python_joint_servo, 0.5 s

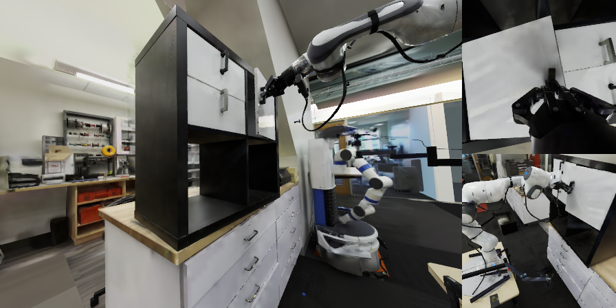R joints 35 -20 -45 -109 6 163 -10, 653 -185 585, 93 -2 -36, 9 98 19, 20. Camera 391 519 265, 56 -82 5, -82 -57 -5
arm.servo_j([0.613, -0.352, -0.791, -1.895, 0.104, 2.837, -0.173])
arm.gripper.move(0.020)

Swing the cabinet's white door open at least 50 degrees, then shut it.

arm.servo_j([0.498, -0.180, -0.707, -1.808, 0.054, 2.869, 0.039])
arm.gripper.move(0.000)
